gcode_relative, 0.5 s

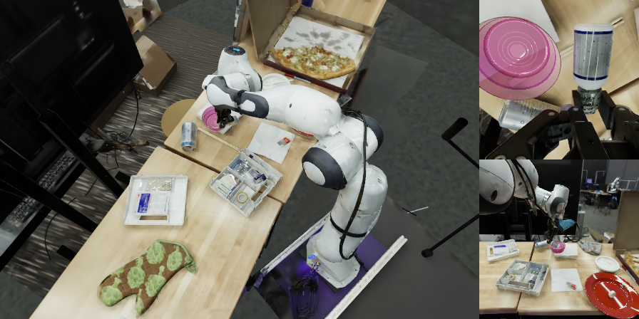R 606 39 146, 0 22 -97, -98 22 5, 23. Camera 19 429 1169, 36 -30 -89, -64 -77 0

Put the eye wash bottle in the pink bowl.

G91 G1 X25.2 Y-2.7 Z-27.5 A0.9 B-1.3 C9.9 S0.0
